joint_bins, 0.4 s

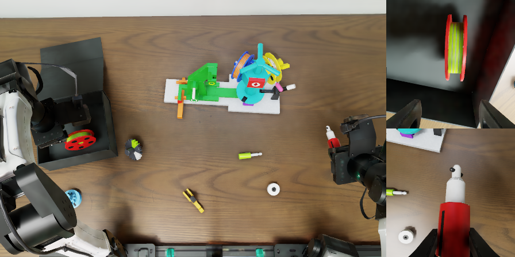R joints -16 52 50 -57 -16 -22, 232 -270 210, 56 11 -82, 18 -98 -1, 23. L joints 25 102 82 -68 1 93, 304 394 139, 4 1 -100, -92 -39 -4, 47. Camera 42 40 915, 33 2 -94, 0 -100 -2

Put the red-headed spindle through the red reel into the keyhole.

128 128 128 128 128 128 0 128 130 123 135 128 129 131
